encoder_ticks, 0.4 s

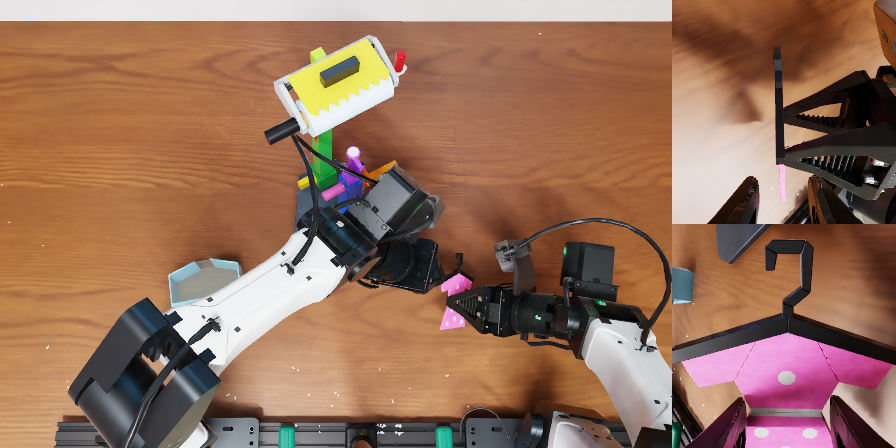R joints -7 70 22 -27 -51 -8, 201 -151 74, 27 74 -62, 21 -67 -71, 37. L joints -46 98 66 -30 29 -35, 225 -97 135, -5 -64 -77, -31 -72 62, 23. Camera 29 36 909, 33 0 -94, 0 -100 0
1963,2850,2296,1738,1471,1961,37,1523,3161,2796,1709,2382,1652,23

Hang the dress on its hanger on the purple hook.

1963,2850,2296,1738,1472,1961,34,1501,3195,2788,1748,2369,1625,23
